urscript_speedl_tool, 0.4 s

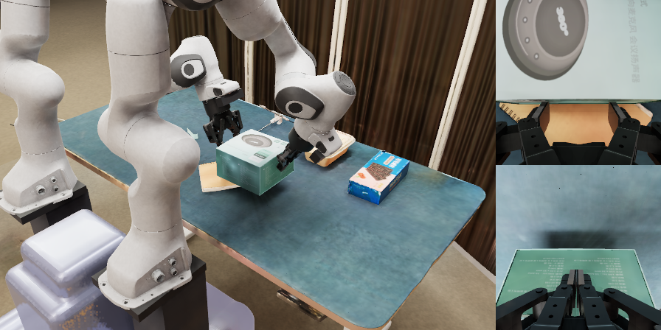R 98 685 1087, -37 87 32, -65 0 -76, 1. L -51 696 1215, 31 91 -27, -64 -1 -77, 60. Camera 807, 0 53 85, 100 0 0

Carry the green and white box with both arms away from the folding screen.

speedl(in_tool([-0.125, 0.019, 0.071, 0.01, 0.00, -0.02]), a=5) # right
rq_move(255) # right
speedl(in_tool([-0.129, 0.019, -0.061, 0.00, 0.00, 0.00]), a=5) # left
rq_move(75) # left
